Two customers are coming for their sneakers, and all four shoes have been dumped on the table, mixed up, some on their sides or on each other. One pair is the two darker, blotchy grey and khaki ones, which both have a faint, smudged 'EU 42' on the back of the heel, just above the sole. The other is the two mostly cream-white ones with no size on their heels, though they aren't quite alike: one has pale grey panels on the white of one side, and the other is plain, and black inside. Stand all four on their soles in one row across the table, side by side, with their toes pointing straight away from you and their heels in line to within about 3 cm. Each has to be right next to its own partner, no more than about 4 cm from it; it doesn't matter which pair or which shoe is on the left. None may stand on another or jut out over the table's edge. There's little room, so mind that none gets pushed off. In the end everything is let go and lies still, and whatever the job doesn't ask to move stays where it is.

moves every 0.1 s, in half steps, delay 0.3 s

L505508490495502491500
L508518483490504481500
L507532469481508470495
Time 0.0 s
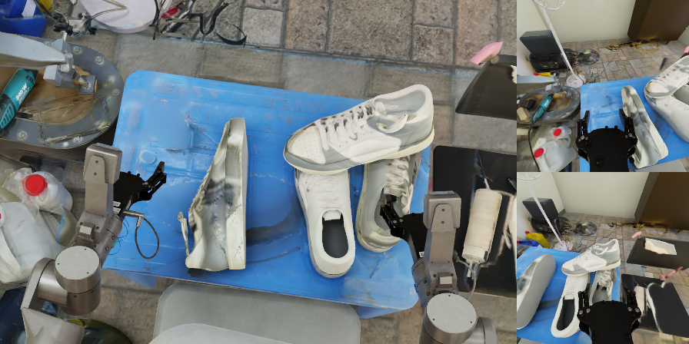C576 R563765304498558581600500502071e557714171 L449763321522556580596499474070e414714190

L508542461474510463495
L509548455470510461494
L509550453470508457500
L511550455468510457495
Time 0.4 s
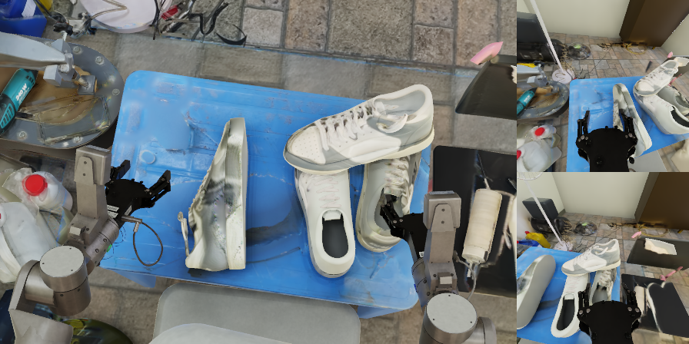C576 R563765304498558581600500502071e557714171 L452768315539559571592475470066e413714190

L509552455468510457500
L510548457468510457500
L511552455466512458500
L510548459468512461500
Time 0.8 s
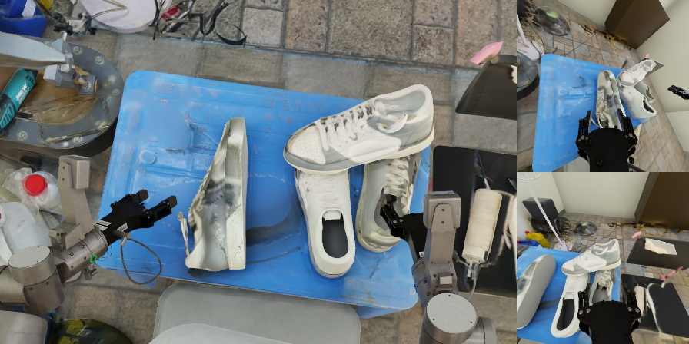C576 R563765304498558581600500502071e557714171 L456777305564555554575440472061e409714194

L512546461470510463500
L509538469477508472500
L506530477482508478500
L503514490491504489500
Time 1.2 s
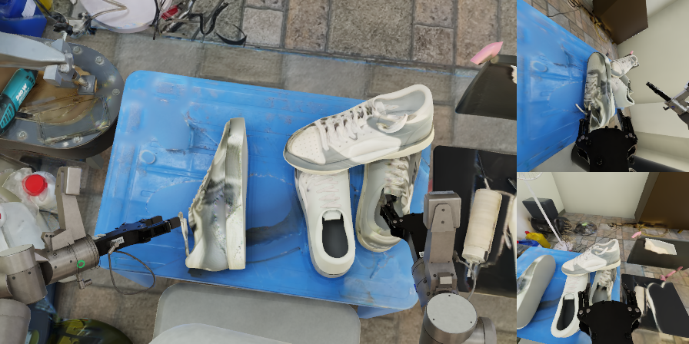C576 R563765304498558581600500502071e557714171 L459786296582543537551416484061e404716201

L500506498
hold
hold
hold
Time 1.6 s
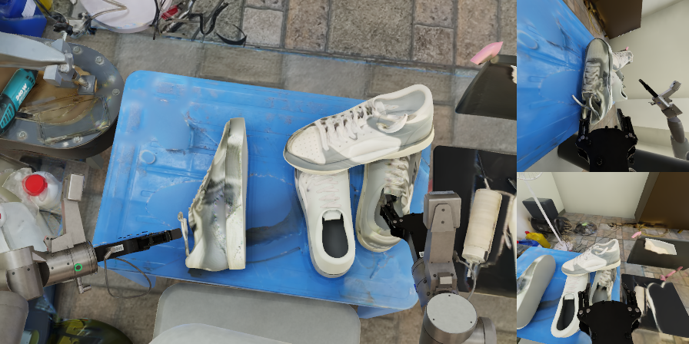C576 R563765304498558581600500502071e557714171 L460790293587538531543411489061e403717207

hold
L520508504
L539516508498502498500
L551520513
L550520519
L548518519
L546518519
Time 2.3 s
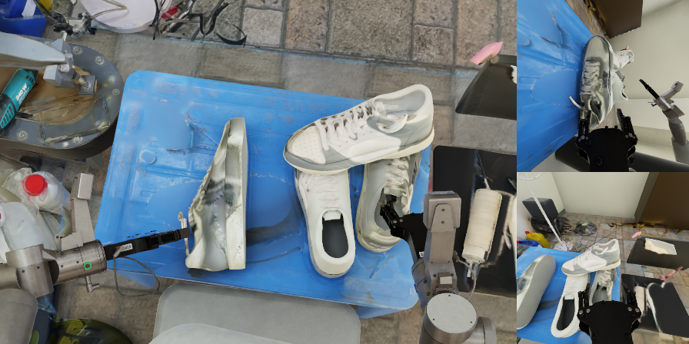C576 R563765304498558581600500502071e557714171 L466792295588538530542410489061e406719209

L541516516
L537514514
L523508508
L512504505
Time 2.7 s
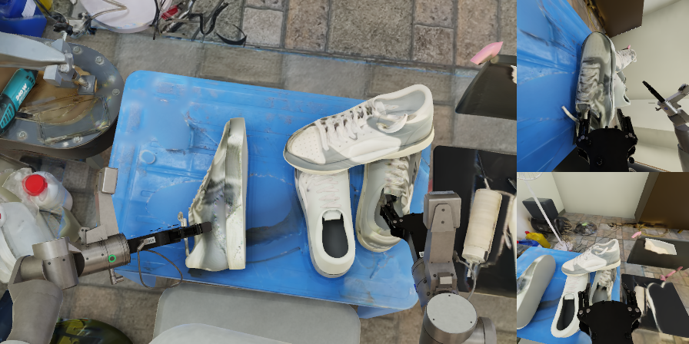C576 R563765304498558581600500502071e557714171 L475796298588538530542410489061e411722213

L506500503502500500460
L508496501502500500460
L516488500500500500460
L520488500500500502467
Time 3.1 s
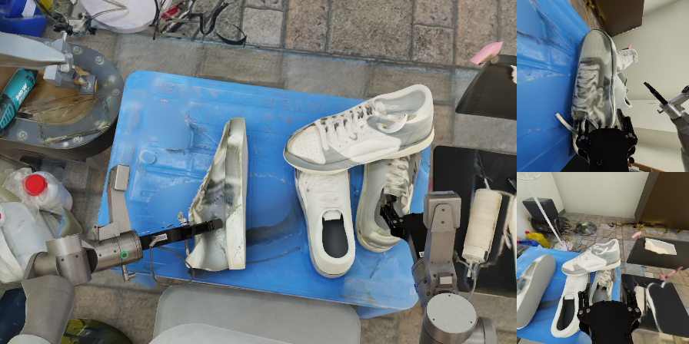C576 R563765304498558581600500502071e557714171 L478797299588537530542410489049e413723214

L518488498500498502472
L520486500500498500474
L520484500500500500475
L520482502500500500476
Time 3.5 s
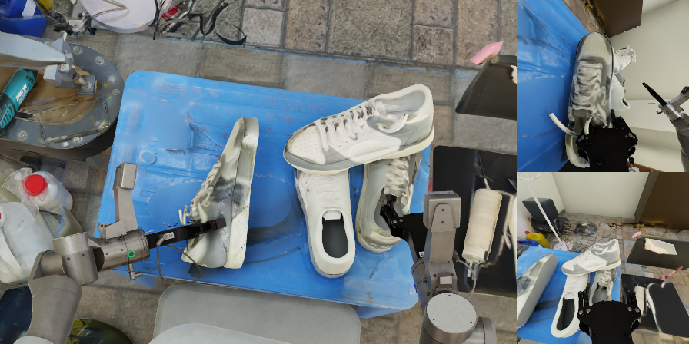C576 R563765304498558581600500502071e557714171 L482794299588538530542410489025e415724213

L520482502500500498477
L520482502500500498478
L512490501502500500479
L506494501502500498480
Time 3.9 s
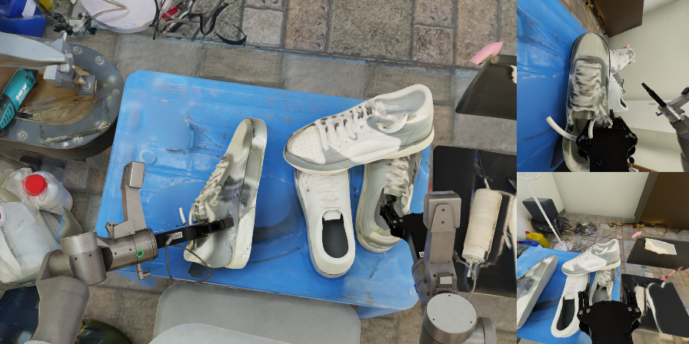C576 R563765304498558581600500502071e557714171 L486792299588538530542410489021e417724211

hold
hold
L500482500
L500468500
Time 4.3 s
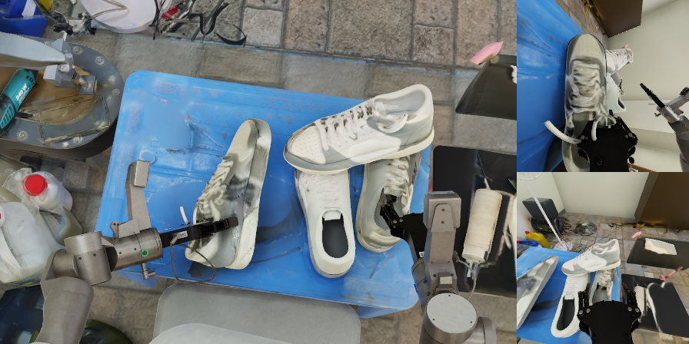C576 R563765304498558581600500502071e557714171 L487791299588537530542410489019e418724210

L500446502
L501428506
L503430506
L501442506
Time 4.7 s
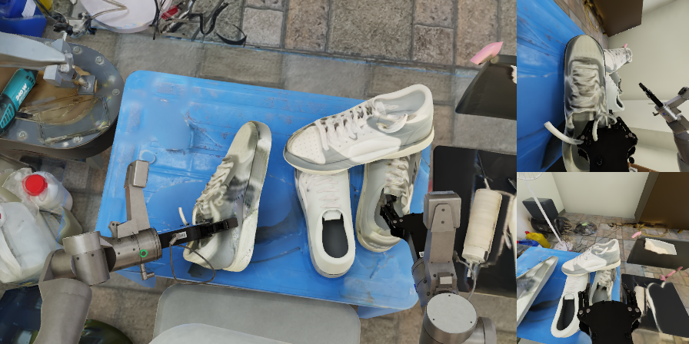C576 R563765304498558581600500502071e557714171 L487786298588539529543410490019e418723208

L502468504
L502482504e492498499
L502492502e492498501
L502494502
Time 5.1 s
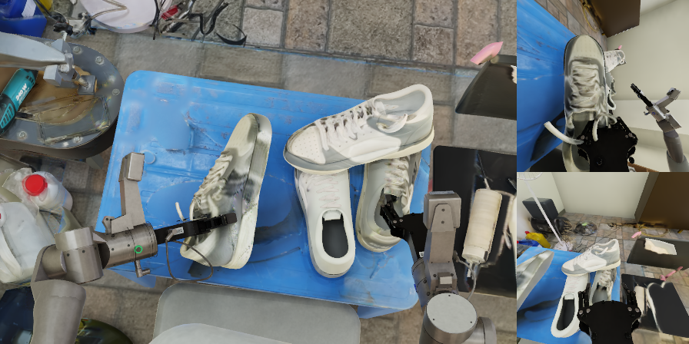C576 R563765304498558581600500502071e557714171 L487776298588538530543410489019e418722205

L502494504
L502494504
L502494504
L502494502
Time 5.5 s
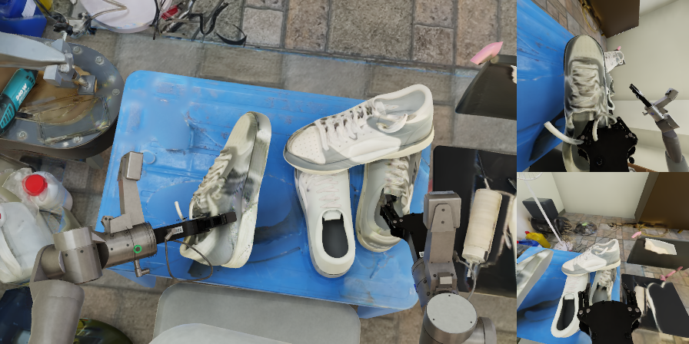C576 R563765304498558581600500502071e557714171 L487776299588538530542410489019e417722204

L502496502
hold
hold
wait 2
R503496508491492493500 L479498510506500503490
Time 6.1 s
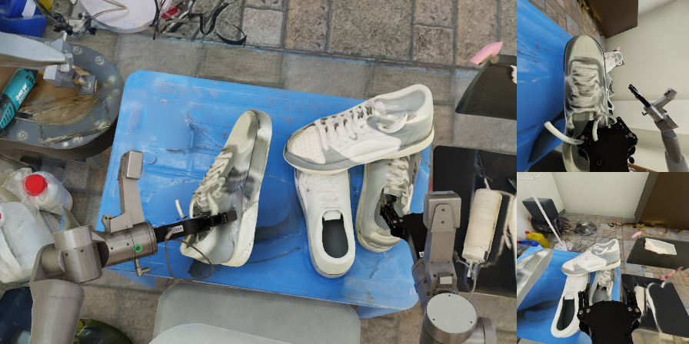C576 R563765304498558581600500502071e559715173 L487776299588537530542410489019e416722205

R504492517479482488500 L458496520512500505490
R509478533472468483495 L421504530512496505490
R510472541466460478495 L396510532510492501490
R517466548466456478494 L377520528498490498490
R515468550466452480500 L373526519488488495490
R519472546465450484500 L369522523488490503490
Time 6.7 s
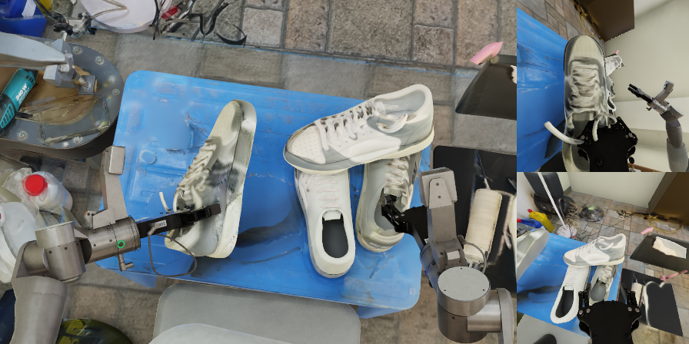C576 R564765307490576565597493523067e574716185 L475775304587535535543411482019e410720207

R522474544467450489500 L368512529491492511490e439472526
R526478543469452491495 L372502533493492511490e439470530
R526480543470452495495 L379504528493492507490
R524480545472452499494 L403504520492492503490
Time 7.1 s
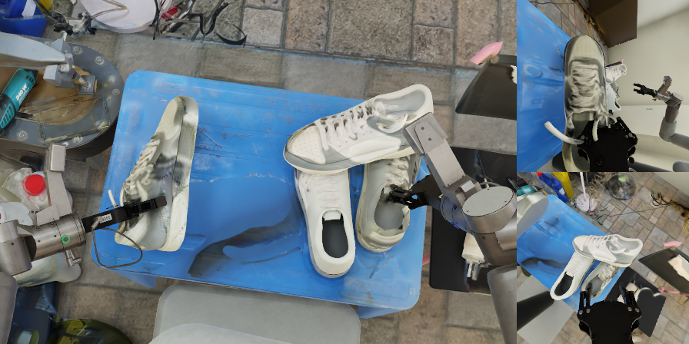C576 R564762313477590536582498557064e599707212 L450778308585537538543410491019e400717211

R524480545472452503500 L426502517494492501490
R516482542478458504500e487440609 L461498510
R510486539483464506500e488424599 L483500504
R509490535489464507500 L496500502e485490505
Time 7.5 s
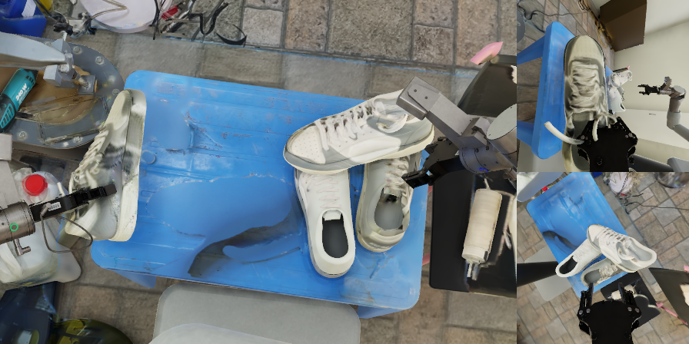C576 R566760318468595504556515582058e608692237 L431779312582542540546411498019e392712216

R516492536492464503500 Le485488507
R509500545506460501500 L496504498
R510510557520456498500
R494524558529456495500
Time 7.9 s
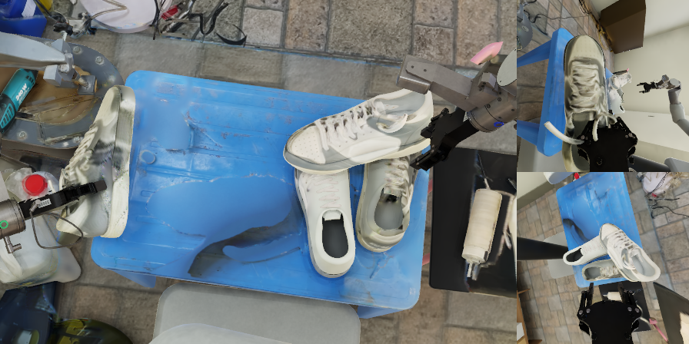C576 R566759324463592486530527591058e604680254 L429778313581542541546411498019e390711217

R486536557531458489500e473490529
R484532543523466490500e475486528
R491524531515474489500 Le487490505
R496512518509488493500 Le487490505
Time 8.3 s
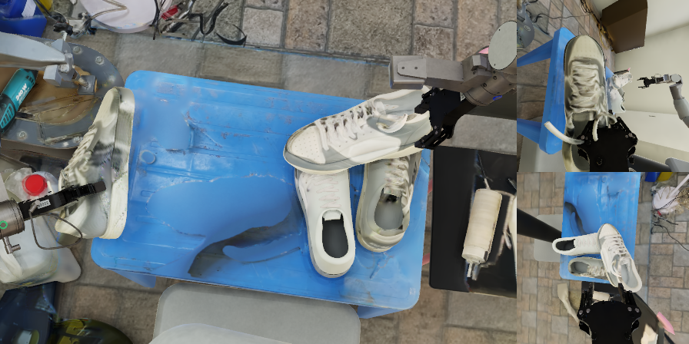C576 R566763336470595493500507600058e598676264 L429779313581542541546411499019e389710217

R495504506
hold
hold
hold
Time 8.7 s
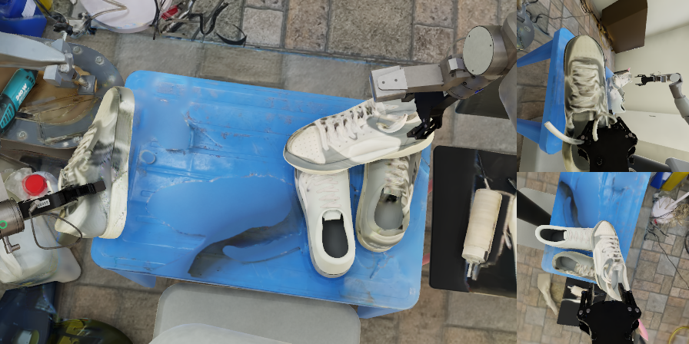C576 R564766340475597496490501599058e595675267 L429779313581542540547412498019e388709217

hold
hold
hold
hold
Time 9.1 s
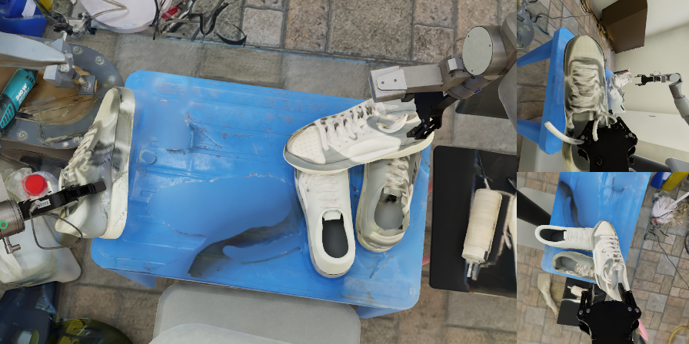C576 R564766340475597497490501599058e595675267 L429778313581542541546411499019e388709217

R498518498502500498500
R494538495504500496500
R487552489
R485556490
R484552494
